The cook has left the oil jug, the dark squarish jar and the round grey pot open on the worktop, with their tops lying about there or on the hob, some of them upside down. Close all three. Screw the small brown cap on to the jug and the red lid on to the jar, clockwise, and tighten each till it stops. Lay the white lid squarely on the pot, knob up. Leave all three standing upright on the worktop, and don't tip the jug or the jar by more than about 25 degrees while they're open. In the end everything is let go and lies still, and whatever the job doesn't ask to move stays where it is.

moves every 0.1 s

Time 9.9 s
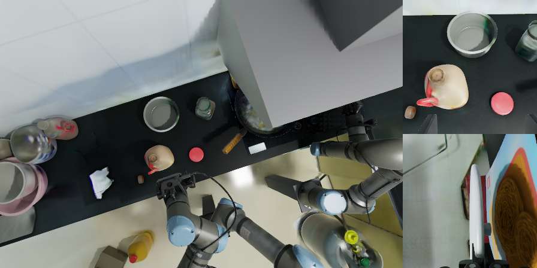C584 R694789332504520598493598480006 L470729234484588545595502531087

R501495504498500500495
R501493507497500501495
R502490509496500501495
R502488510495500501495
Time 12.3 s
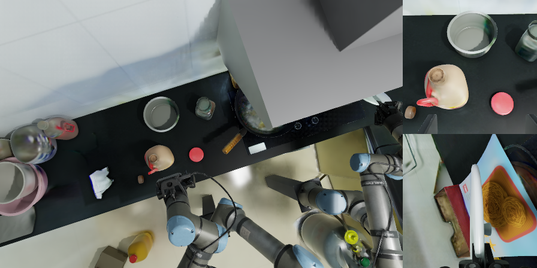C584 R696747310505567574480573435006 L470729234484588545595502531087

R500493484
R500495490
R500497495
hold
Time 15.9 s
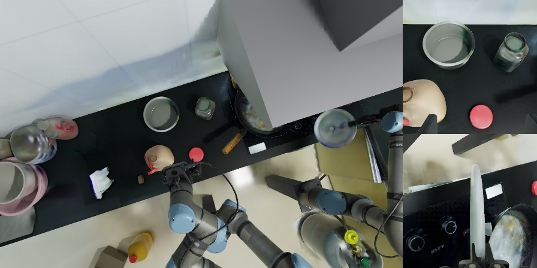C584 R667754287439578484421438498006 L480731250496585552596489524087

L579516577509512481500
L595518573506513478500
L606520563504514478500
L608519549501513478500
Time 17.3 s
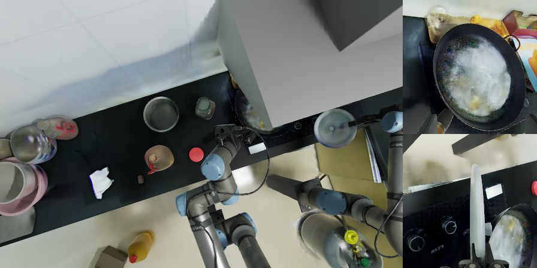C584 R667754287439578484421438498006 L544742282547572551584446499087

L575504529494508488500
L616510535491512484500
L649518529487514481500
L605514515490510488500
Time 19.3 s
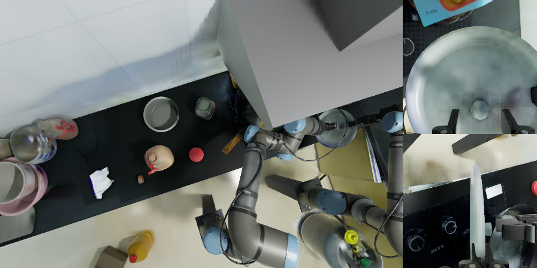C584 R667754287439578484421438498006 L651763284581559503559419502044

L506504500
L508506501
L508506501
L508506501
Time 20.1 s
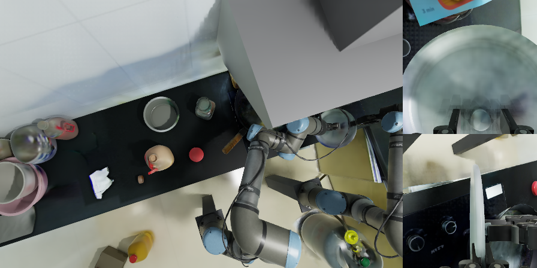C584 R667754287439578484421438498006 L655766284581559503559419502043

L500501500499500500460
L500501500500500500460
L500500500500500500473
L500500500500500500478
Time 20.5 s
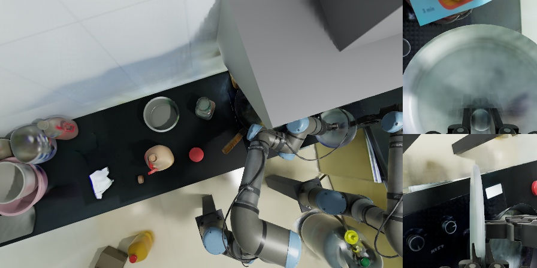C584 R667754287439578484421438498006 L655766284581559503559419502021

L500500500500500500478
L500500500500500500478
hold
hold
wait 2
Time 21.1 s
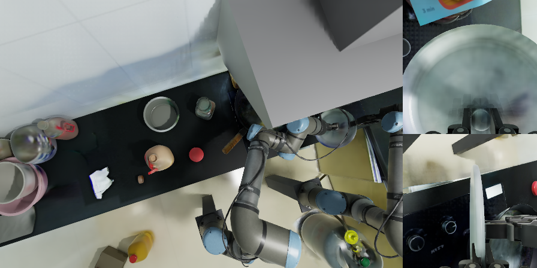C584 R667754287439578484421438498006 L655766284581559502559419502021

R501500500500500500540
R501499500500500500540
R501499501500500500540
R501498501500500500528
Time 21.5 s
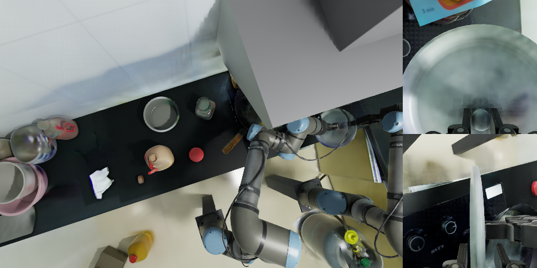C584 R667754287439578484421438498037 L655766284581559503559419501021

R504496502500500500540
R506493502500500500540
R506493502500500500540
R505493502500500500529
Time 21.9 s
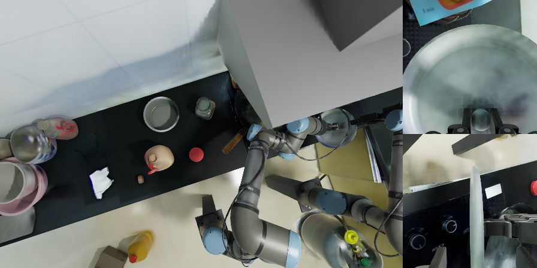C584 R669752287439578484421438498079 L655766284581559503559419502021

R505494502500500500515
R506493502
R505494502
R504495502 L499499500
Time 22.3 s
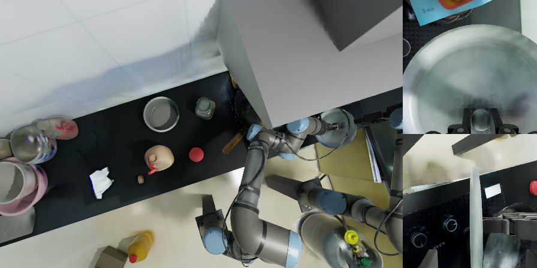C584 R671750287439578484421438498088 L655766284581559503559419502021

R504496502 L499498500
R504496501 L498497500
R504496501 L498496500
R503496501 L498495500
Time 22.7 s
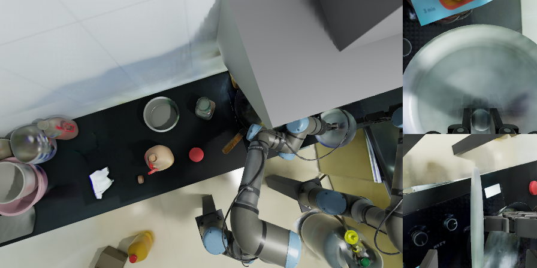C584 R672748288439578484421438498088 L654766284580559502559420502021

R503497502 L498495500
R503497502 L499496500
R505495502 L496492500
R507491502 L493488500
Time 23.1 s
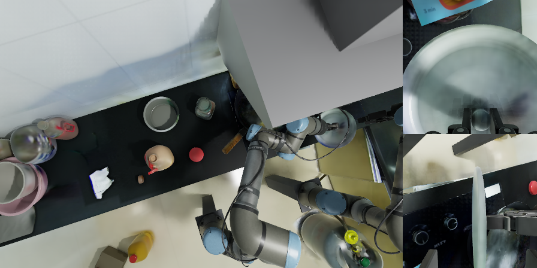C584 R673747288439578484421438498088 L653764284580560502559420502021

R505493502 L494488500
R503497501 L497493500
L500497500
L500497500
L500498500
L500498500
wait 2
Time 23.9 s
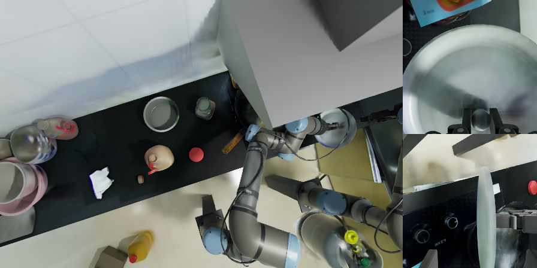C584 R674745288439578484421438498088 L652762284580559502559419502021

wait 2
L492500506500498500490
L468501522499492503490
L432503543498484506490
L393506560497475510490
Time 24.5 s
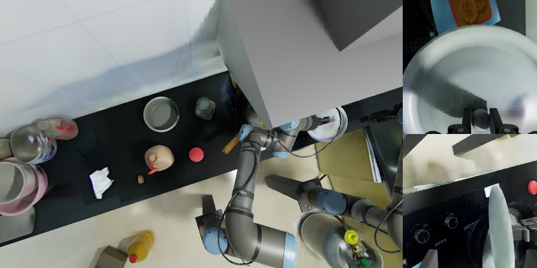C584 R674745288439578484421438498088 L637762294577563512562422510021

L359508567496468512490
L400506543497477509490
L383506538496475509490
L357507531495470511490
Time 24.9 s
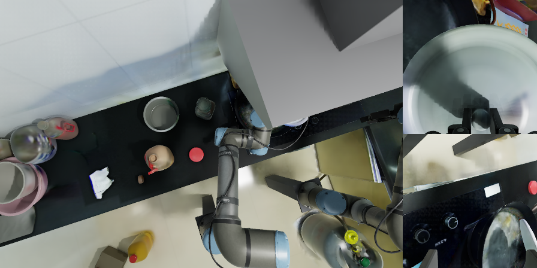C584 R674745288439578484421438498088 L595764312561572532564431534021

L370506527496473509490
L366505512495472510490
L352506498494468510490
L365505497494471509490
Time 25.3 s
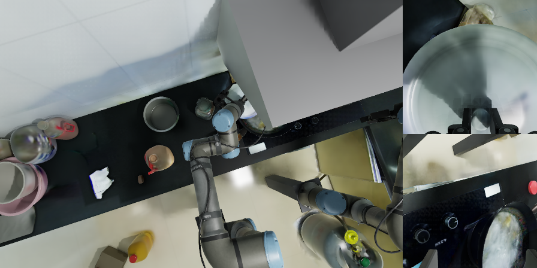C584 R674745288439578484421438498088 L541766318535581546553442562021

L375504482494472508490
L374504469493471508490
L388504471494474507490
L406503466495478506490
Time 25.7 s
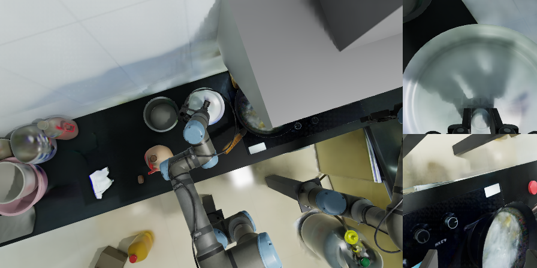C584 R674745288439578484421438498088 L501767309512587548536451579021

L417503463495480505490
L403503454494476506490
L443502469496485504490
L476502485498493502490
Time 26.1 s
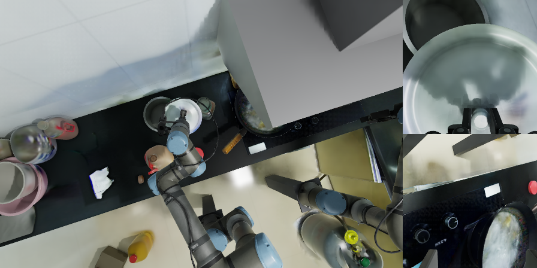C584 R674745288439578484421438498088 L474768297496589544519457588021

L495501496
hold
hold
hold
L494507503497501500490
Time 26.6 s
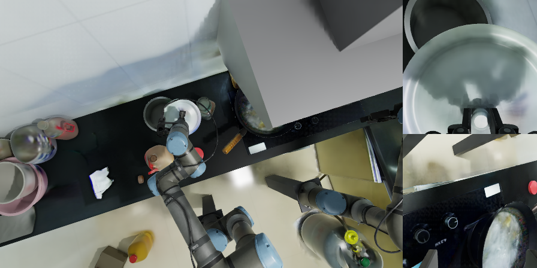C584 R674745288439578484421438498088 L473768297496590544518458589021

L480524511489503501490
L463548519479507502490
L452568523471511502490
L452577521469514501490
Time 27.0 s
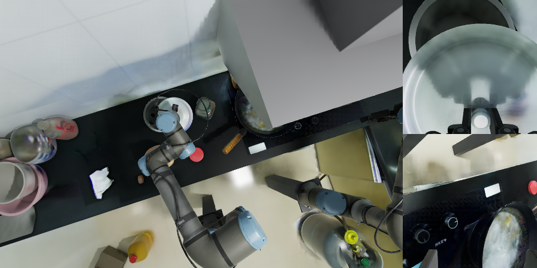C584 R674745288439578484421438498088 L461785303496598520528482594021

L459572516473514500490
L473552509481510500490
L488526503491505500490
L498507500497502500490
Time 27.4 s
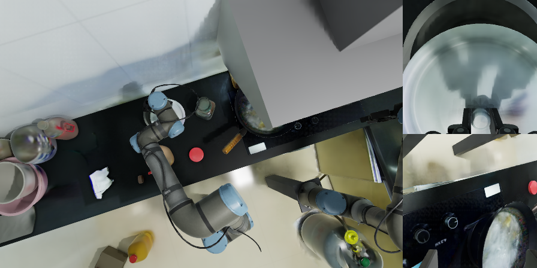C584 R674745288439578484421438498088 L452801307497600499538502592021

hold
hold
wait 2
L494501503
L489502505
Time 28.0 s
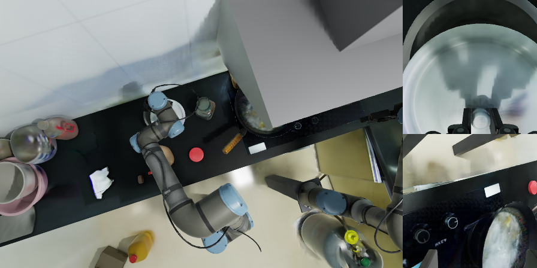C584 R674745288439578484421438498088 L451801307497600499539502592021

L484503506
L484503505
L484503506
L485503506
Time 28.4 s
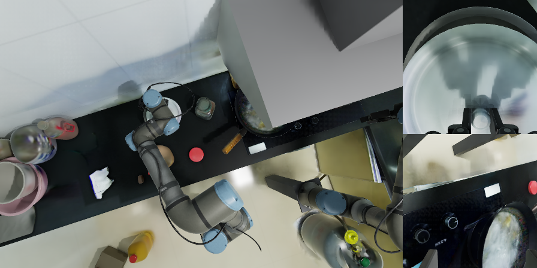C584 R674745288439578484421438498088 L445801309497600499539502592021

L487507505
L488510504
L492509502
L496507501
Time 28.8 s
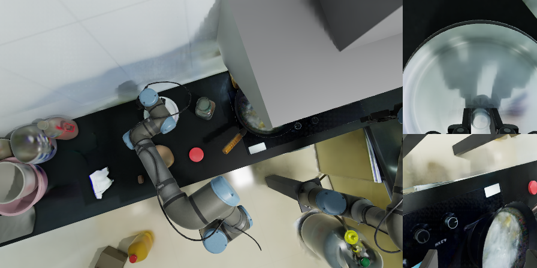C584 R674745288439578484421438498088 L442804311497600499539502592021

L499506500
L499507500
L500508499
L500506499
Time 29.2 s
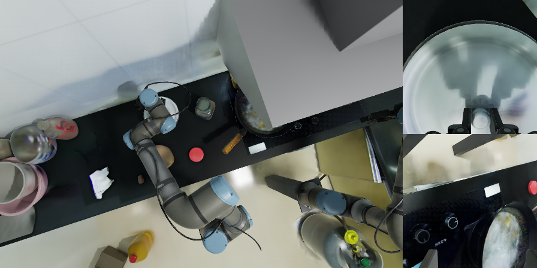C584 R674745288439578484421438498088 L442805311497600499539502592021

L500504499
L500502499500499500533
L500502499500499500533
L500502499500500500533
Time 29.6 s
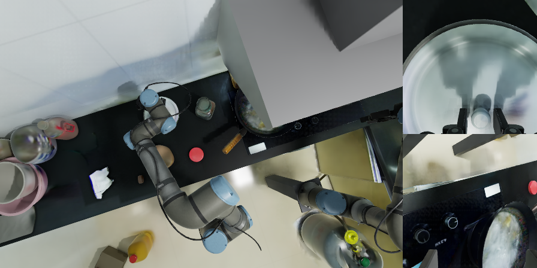C584 R674745288439578484421438498088 L442806311497600499538502592035

L499501500500500500525
L500501500500500500513
hold
hold
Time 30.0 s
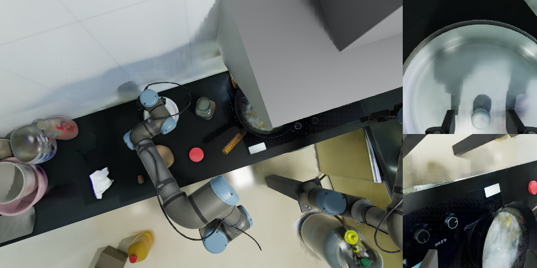C584 R674745288439578484421438498088 L442806311497600499538502592055

hold
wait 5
L500494500500500500532
L500488500500500500532
L500482500500500500531
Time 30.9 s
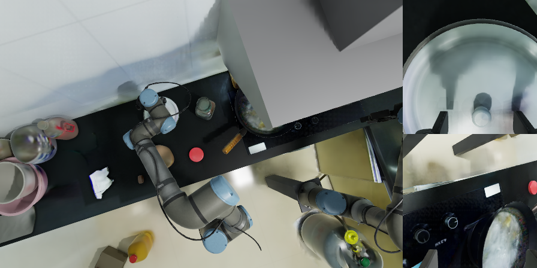C584 R674745288439578484421438498088 L442804311497600499538502592074

L499480501501500500519
L500480501501500500507
L500486501
L499485500
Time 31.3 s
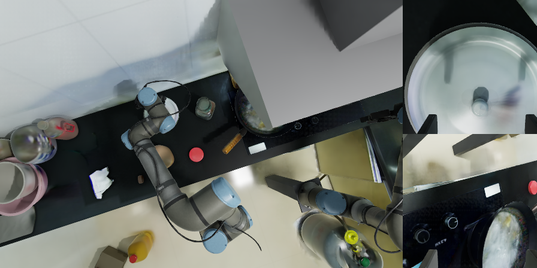C584 R674745288439578484421438498088 L442799311497600499538502592087

L499484500
L499480500
L500480500
L500480500
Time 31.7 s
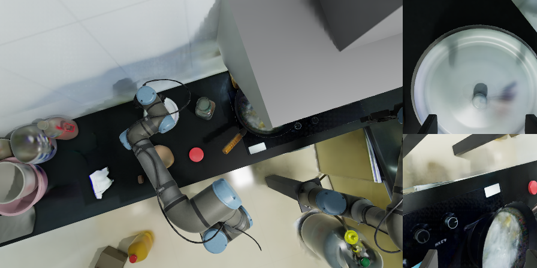C584 R674745288439578484421438498088 L442794311497600499538502592087

L499485501
L499492501
L499497501
L500498500
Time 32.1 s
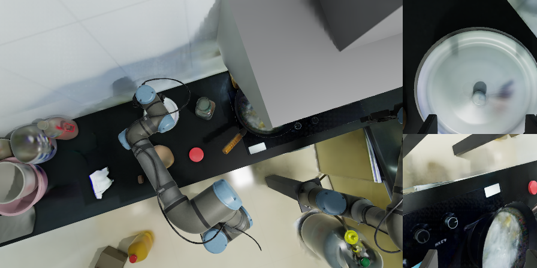C584 R674745288439578484421438498088 L442791311497600500538501592087

L500498500
L500498500
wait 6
L496500497
L487502489500503500500
L473505478500506500500
L461508465500509500500
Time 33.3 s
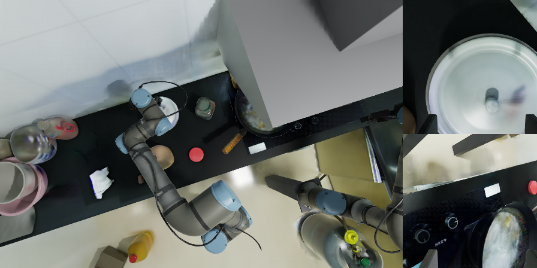C584 R674745288439578484421438498088 L436792306497600500543501590087

L451510454499511500500
L445512443499513499500
L443514434499514499500
L444515427500515499500
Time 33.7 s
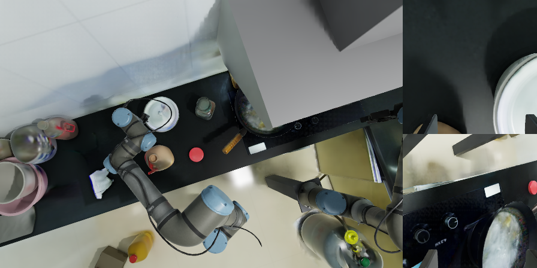C584 R674745288439578484421438498088 L419796289498600499555502584087

L448515423500516499500
L453515422500516499500
L460514423500515499500
L468514428500514500500
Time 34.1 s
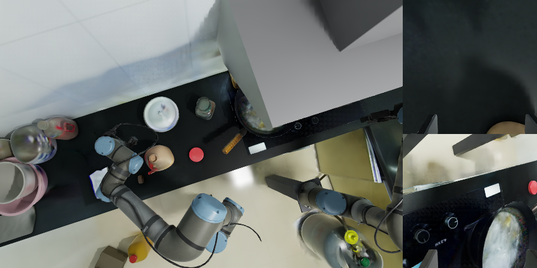C584 R674745288439578484421438498088 L400801258499600500572501570087

L475512435500512500500
L481511445500510500500
L487508457500508499500
L493505474500505500500
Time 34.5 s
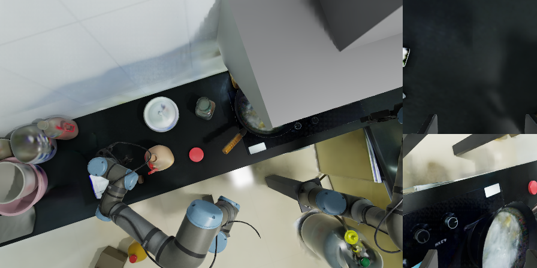C584 R674745288439578484421438498088 L393805240500600500580500561087

L497502489
L499501498
hold
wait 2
L501503496500502500500
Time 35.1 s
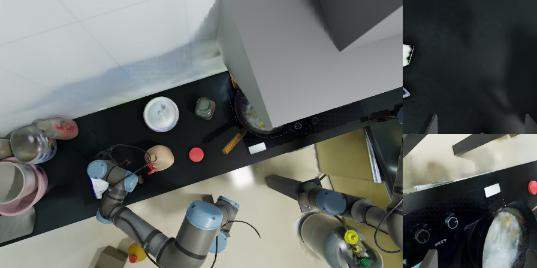C584 R674745288439578484421438498088 L392805238499600500580501560087

L505509488500507499500
L510516476500514499500
L515521467500519500500
L519525461500522500500
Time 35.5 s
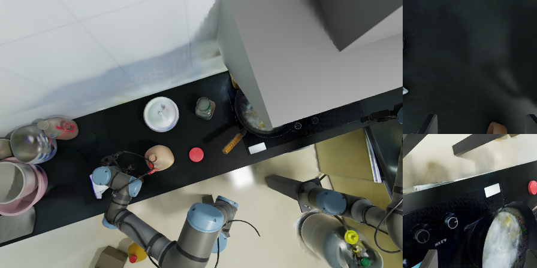C584 R674745288439578484421438498088 L396811229500600500589500545087

L523526460500523500500
L523524462500522500500
L521519470500518500500
L514512480500512500500
